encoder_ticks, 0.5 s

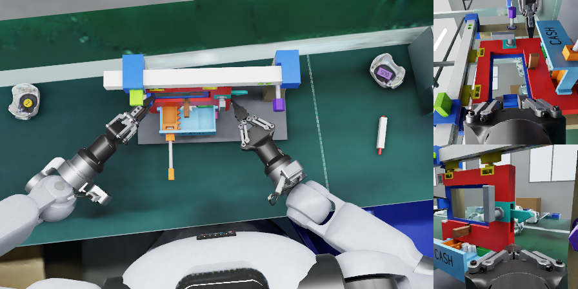R joints -77 43 -11 116 23 13 18, 408 -71 134, 88 46 -9, 46 -89 3, 0. L joints 13 -15 73 -111 36 4 -45, 413 111 200, 64 -77 0, 0 0 -100, 24. Camera 120 -3 1273, 17 -2 -99, -11 -99 0
1169,2537,1927,3372,2307,2197,2250,0,2201,1880,2876,786,2456,2089,1532,24

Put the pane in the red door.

1169,2538,1927,3372,2306,2198,2251,0,2240,1872,2832,781,2463,2094,1548,0
